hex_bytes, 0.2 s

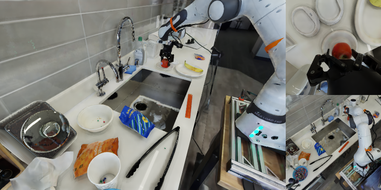R 215 479 1082, 1 100 1, 52 0 -85, 88. Camera 677, 3 60 80, 100 -6 0

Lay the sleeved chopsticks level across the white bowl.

7FA811651800800800000
